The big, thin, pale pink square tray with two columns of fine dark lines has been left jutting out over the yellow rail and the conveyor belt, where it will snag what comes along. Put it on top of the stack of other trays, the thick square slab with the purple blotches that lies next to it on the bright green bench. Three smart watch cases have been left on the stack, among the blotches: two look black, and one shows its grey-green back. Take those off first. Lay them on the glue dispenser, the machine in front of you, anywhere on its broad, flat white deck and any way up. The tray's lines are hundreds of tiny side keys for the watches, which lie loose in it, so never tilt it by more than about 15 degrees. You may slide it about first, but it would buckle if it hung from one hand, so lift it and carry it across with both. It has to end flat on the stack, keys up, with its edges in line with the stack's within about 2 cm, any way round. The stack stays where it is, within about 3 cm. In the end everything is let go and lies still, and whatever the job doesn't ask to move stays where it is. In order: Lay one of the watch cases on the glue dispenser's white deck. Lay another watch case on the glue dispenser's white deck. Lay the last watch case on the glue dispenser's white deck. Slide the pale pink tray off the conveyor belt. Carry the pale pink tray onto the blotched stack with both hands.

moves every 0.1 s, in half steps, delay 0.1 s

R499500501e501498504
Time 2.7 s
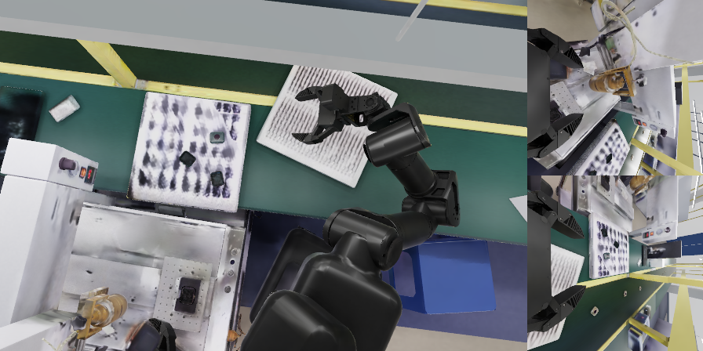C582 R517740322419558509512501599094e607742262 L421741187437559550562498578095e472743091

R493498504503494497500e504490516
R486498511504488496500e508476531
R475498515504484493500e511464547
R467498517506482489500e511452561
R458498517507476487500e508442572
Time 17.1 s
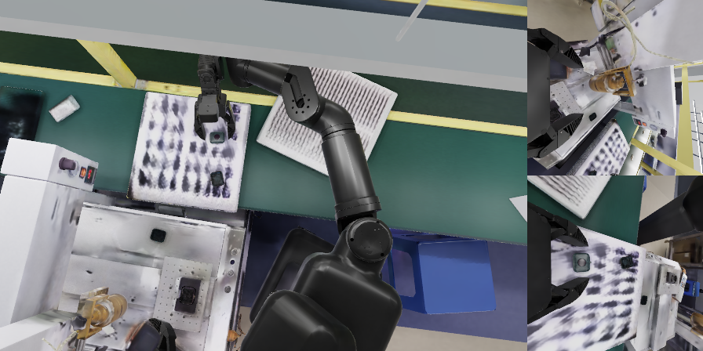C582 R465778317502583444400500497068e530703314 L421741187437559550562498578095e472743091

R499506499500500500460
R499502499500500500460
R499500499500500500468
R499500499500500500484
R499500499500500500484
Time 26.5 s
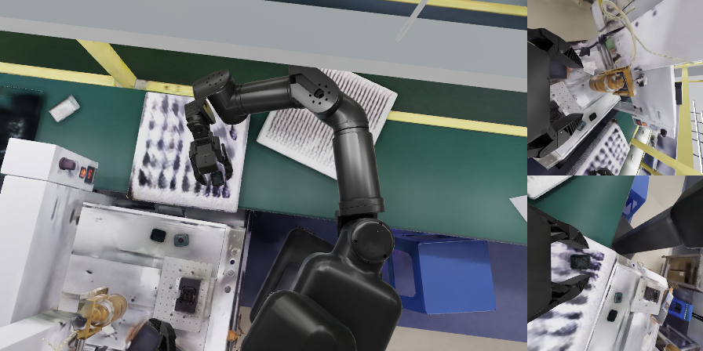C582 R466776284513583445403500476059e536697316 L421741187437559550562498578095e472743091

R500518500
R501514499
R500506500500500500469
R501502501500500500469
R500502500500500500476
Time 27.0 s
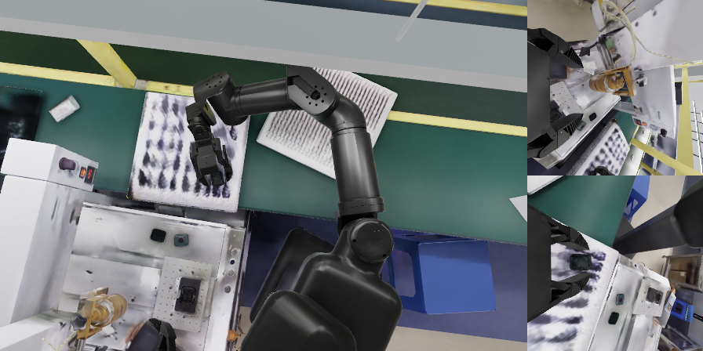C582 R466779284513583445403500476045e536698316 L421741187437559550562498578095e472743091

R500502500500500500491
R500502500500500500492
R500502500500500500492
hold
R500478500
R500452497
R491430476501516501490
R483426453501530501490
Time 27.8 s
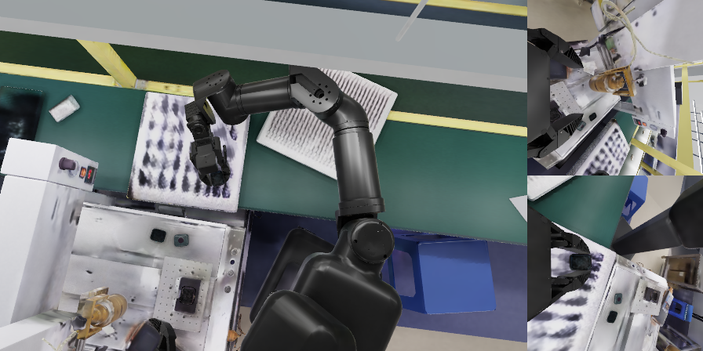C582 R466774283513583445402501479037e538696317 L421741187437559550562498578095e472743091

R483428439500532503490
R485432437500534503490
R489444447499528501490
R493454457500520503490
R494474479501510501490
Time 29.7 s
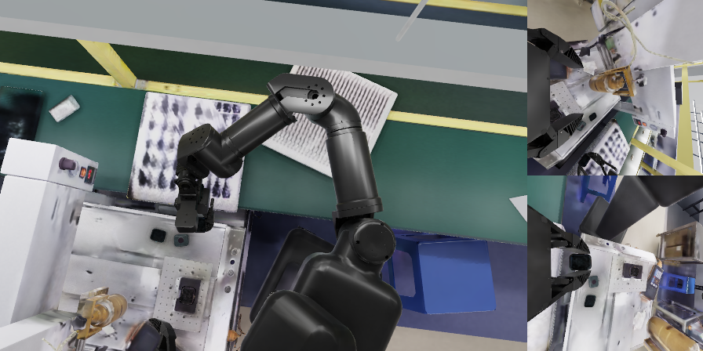C582 R454773245501584445400500498037e530693315 L421741187437559550562498578095e472743091

R499528452497494500490e471520486
R497506491
hold
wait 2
R500514500
R500526500
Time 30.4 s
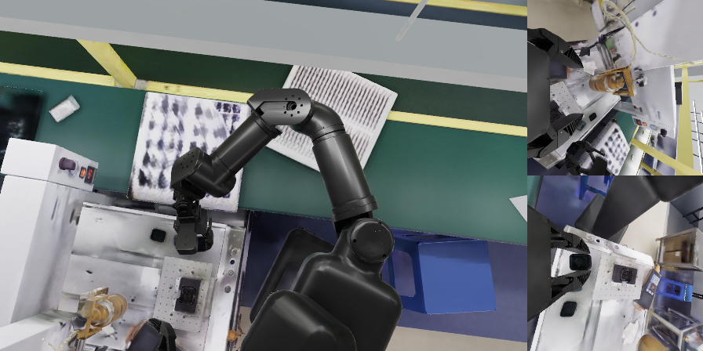C582 R454779235504583444400500493037e521698311 L421741187437559550562498578095e472743091

R503532500
R501530499
R501532499
R501532499
R503532500
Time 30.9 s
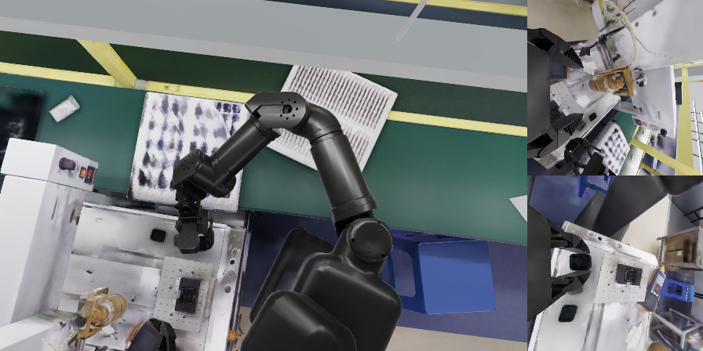C582 R454786236503583444400500494037e520701310 L421741187437559550562498578095e472743091

R501532499
R501530499
R501530499
R503532500
R504524499
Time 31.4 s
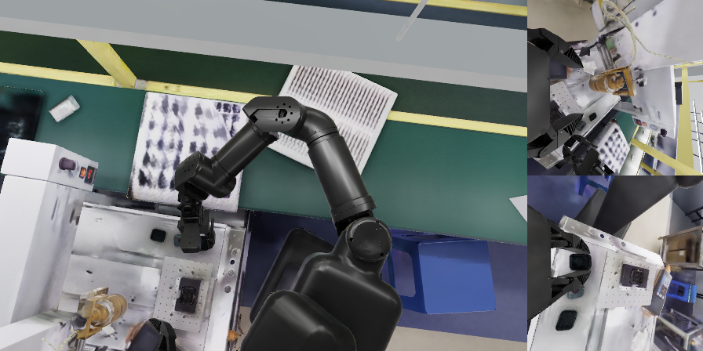C582 R453793236503583444400500494037e519705309 L421741187437559550562498578095e472743091

R503520500
R500518500
R501518499
R503512497
R501508499500500500515
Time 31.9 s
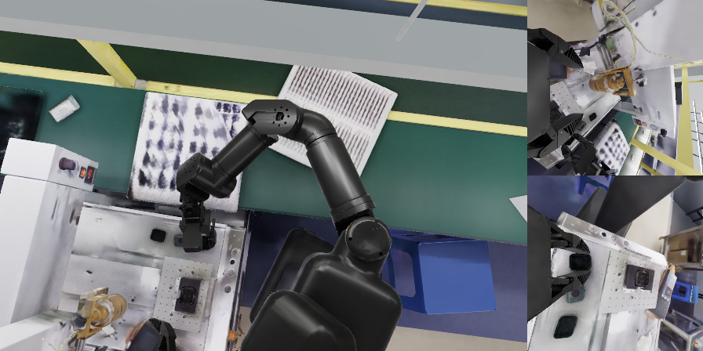C582 R454797236504583444400500494037e518707308 L421741187437559550562498578095e472743091

R501504499500500500515
R501504499500500500512
R501502499500500500505
hold
hold
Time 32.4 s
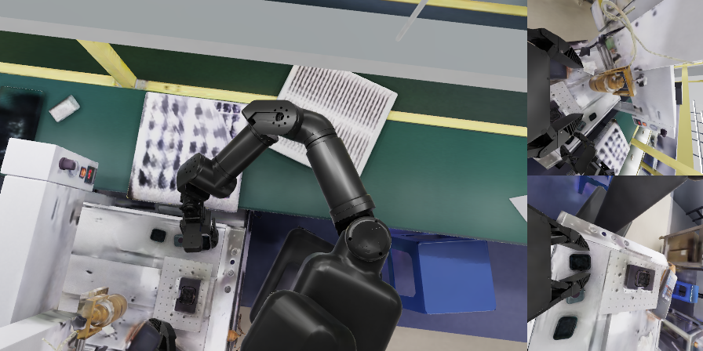C582 R454797236503583444400500494050e519706309 L421741187437559550562498578095e472743091

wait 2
R500480500
R501460501
R512434519500490500506
R526422536500480500506
R531420550500476503513
R536424556500474503510
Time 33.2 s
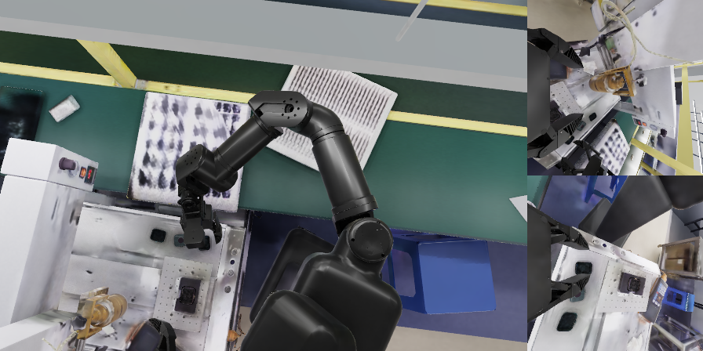C582 R459785240510583444401501484056e523701311 L421741187437559550562498578095e472743091

R541426558501472501514
R539428556501472501510
R530440546500480503511
R520454539500486503507
R509476522500492503500
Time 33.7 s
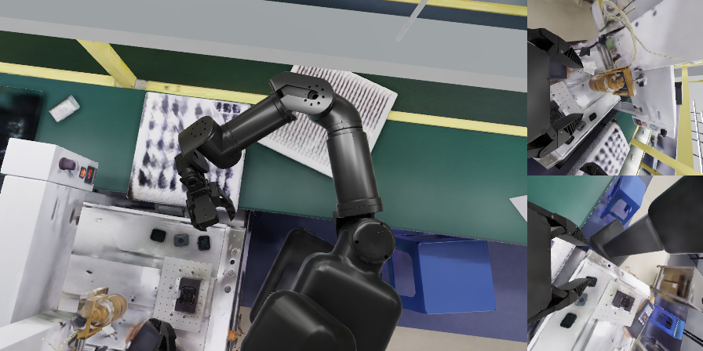C582 R469769253522583448408501462072e532694315 L421741187437559550562498578095e472743091

R498490507
R499496501
R499496501
R497496503
R497496503
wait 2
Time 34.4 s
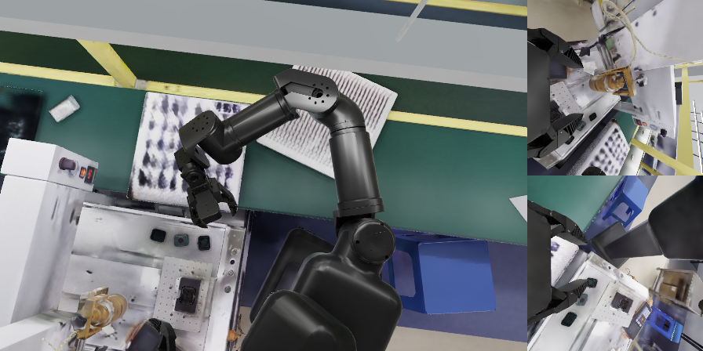C582 R470766254522583449408500460075e534693316 L421741187437559550562498578095e472743091

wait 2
R492504521503504503500e506500500
R475512581511514509500e525498506
R461522666522530518500e555498512
R470528748533542524500e583498512
R512528813543550523500e603500510
R578522855550558516500e617502502
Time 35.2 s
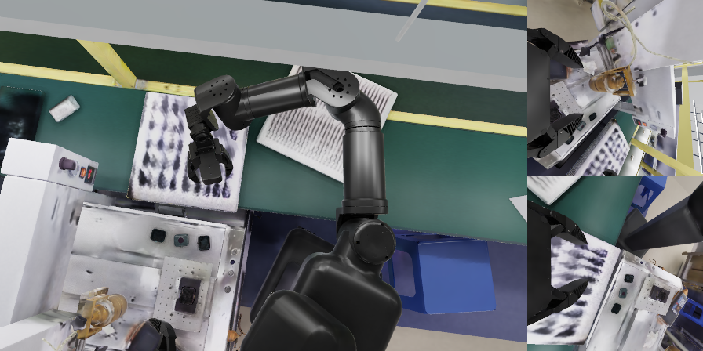C582 R464771294500593464402492479075e546693318 L421741187437559550562498578095e472743091

R568512716529536508500e574500499
R618510710528536501500e574502494
R703510765541544494500e597506483
R669508700527540494500e578506487
R687508646522534491500e566506482
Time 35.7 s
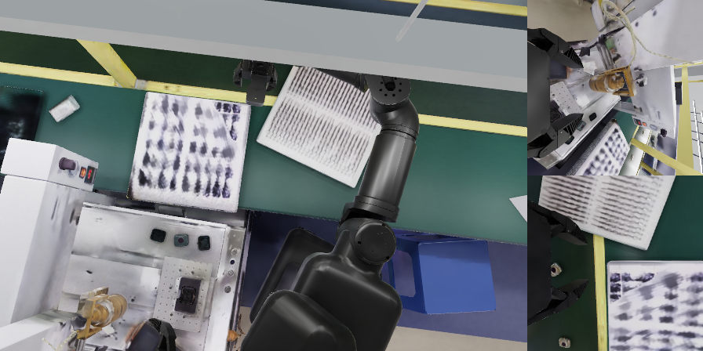C582 R497774361490600500402490515075e570694316 L421741187437559550562498578095e472743091

R753510652527538482500e580508474
R707510610516536485500e563506479
R667508557509524489500e543508482
R673508546509520486500e543510479
R667512535506524486500e542508480
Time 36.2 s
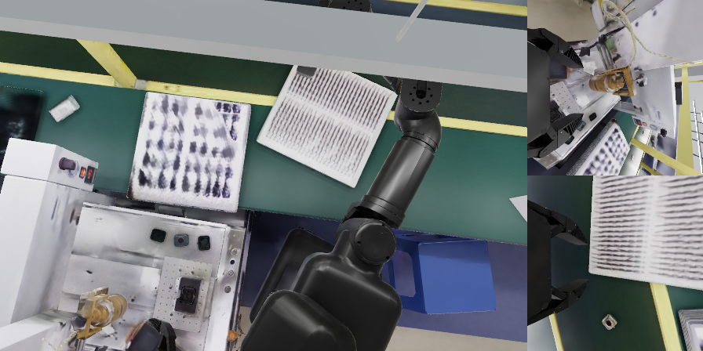C582 R546776388504598517407497538075e583695312 L421741187437559550562498578095e472743091

R555504509502508496500e513502493
R504500502
hold
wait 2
R497512500
R499524501
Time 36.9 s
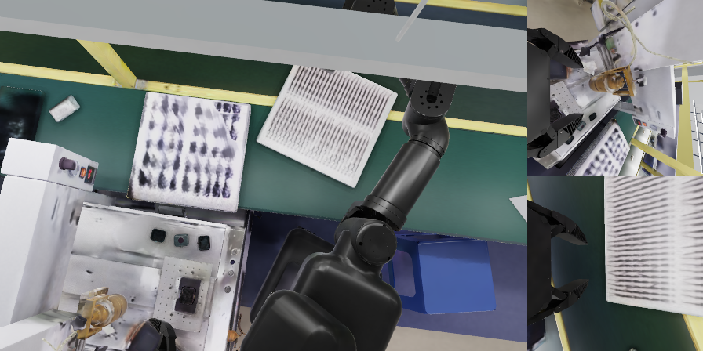C582 R560777391509598518410500544075e588696309 L421741187437559550562498578095e472743091

R501532501
R503532500
R501532499
R501526499
R503524497
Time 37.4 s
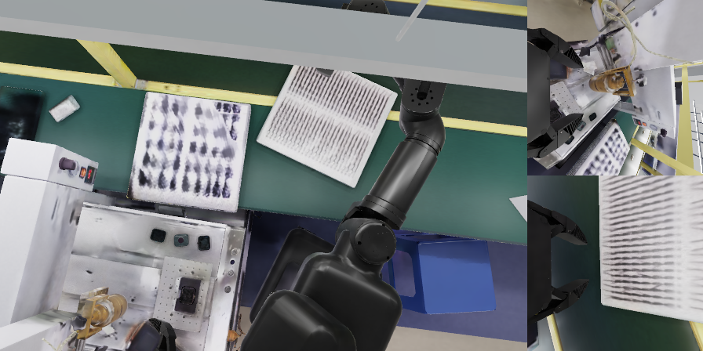C582 R559784391509598518410500544075e585696311 L421741187437559550562498578095e472743091

R504528499
R506526497
R504522493
R502520490
R499514484
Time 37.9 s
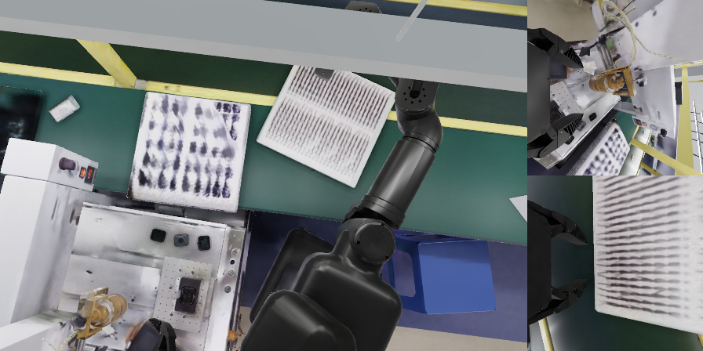C582 R559789391509598519410500544075e585697311 L421741187437559550562498578095e472743091

R503508480
R501504475
R495500472
R494500470
R495500469
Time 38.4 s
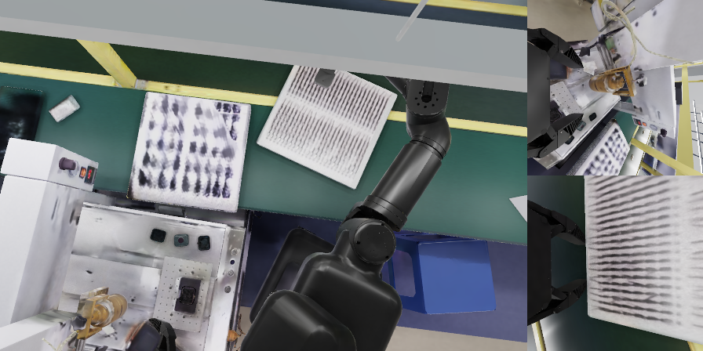C582 R559791385510598518410500545075e590697308 L421741187437559550562498578095e472743091

R495500469
R492500469
R492500471
R495500472
R497502470
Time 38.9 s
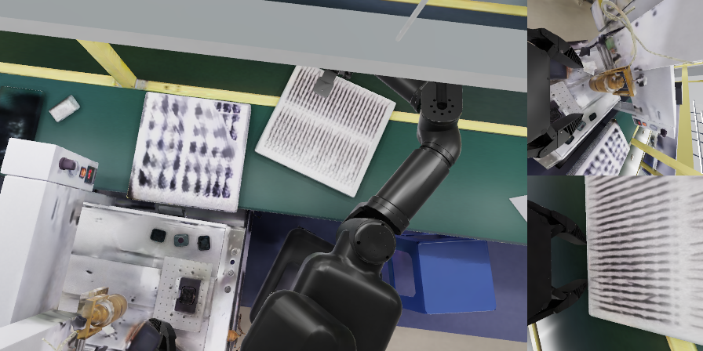C582 R558791378509598519410500545075e596698304 L421741187437559550562498578095e472743091

R497502467
R494502464
R495502466
R495502466
R498502469
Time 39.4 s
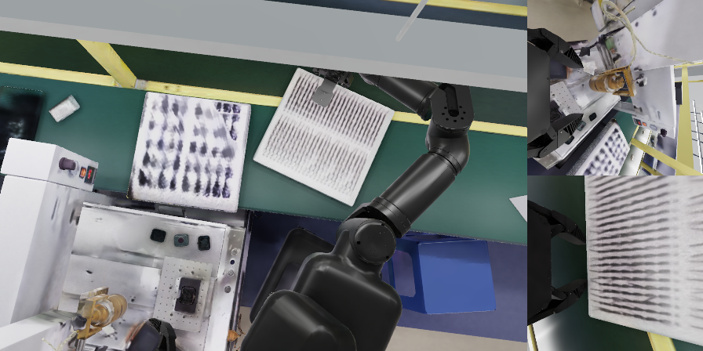C582 R557791371509598519410500545075e601698300 L421741187437559550562498578095e472743091

R498502469
R498502469
R498502466
R498502466
R498502466
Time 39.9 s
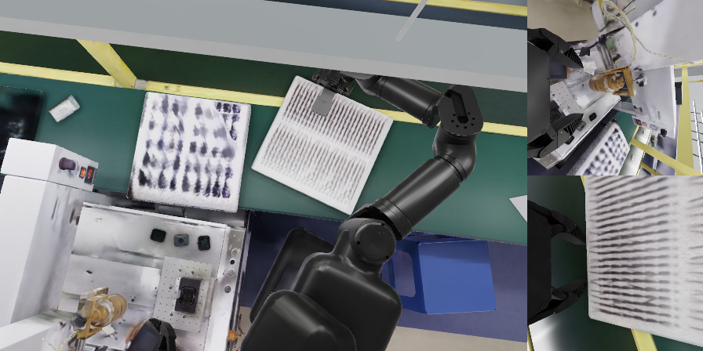C582 R556790364509598519410500544075e606698296 L421741187437559550562498578095e472743091

R497502465
R497504470
R499504470
R500504467
R500504465
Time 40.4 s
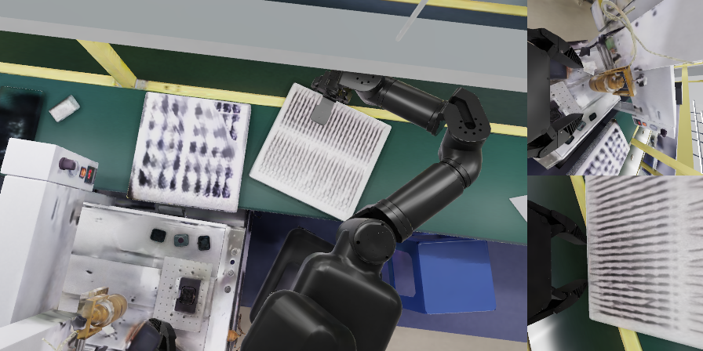C582 R555790358509598519410500545075e609698293 L421741187437559550562498578095e472743091

R498504463
R500504465
R498504466
R500504467
R499504470
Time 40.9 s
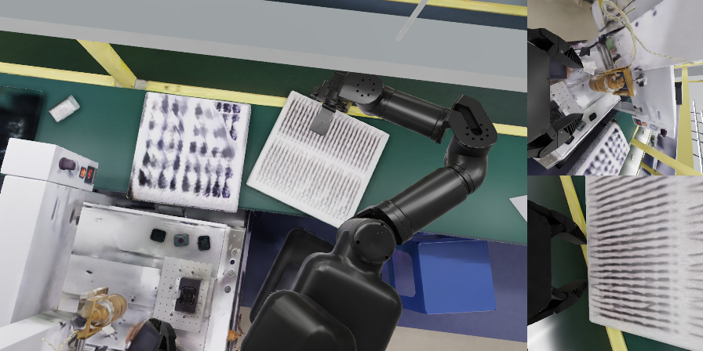C582 R554790350509598519410500544075e612698290 L421741187437559550562498578095e472743091

R499504473
R502496484
R503488497
R503470506500500500495
R503456509500500500495
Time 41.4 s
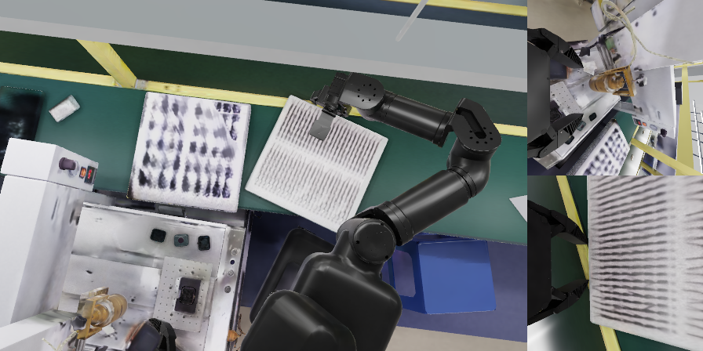C582 R554789347509598518410500544075e613698288 L421741187437559550562498578095e472743091

R502446511500500500473
R500442514501500501475
R501450516501502501460
R501460513503502500471
R501478507501500499481
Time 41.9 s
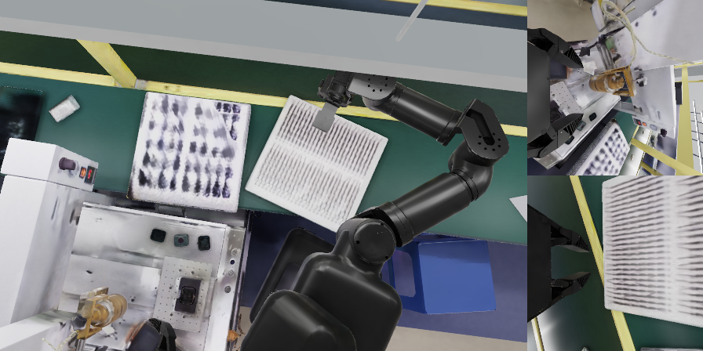C582 R555776350509598518410500544039e614697286 L421741187437559550562498578095e472743091

R499492501500500500492
hold
hold
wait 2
R511500495491514505500
R522502488481526509500
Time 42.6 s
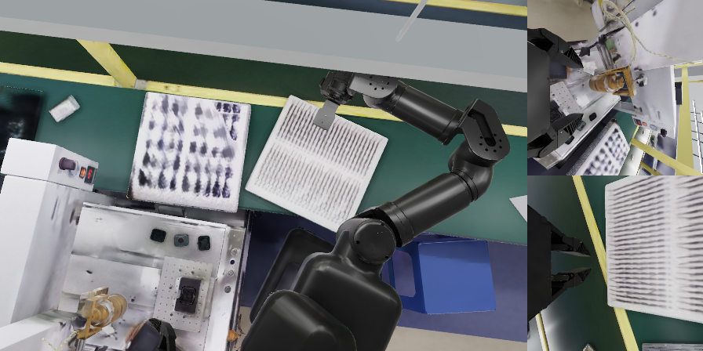C582 R555774350509598517411500546026e614697286 L421741187437559550562498578095e472743091

R529502490478532509500
R527502488478532509500
R527504488481532509500
R529504490481532509500
R529504487478532509500
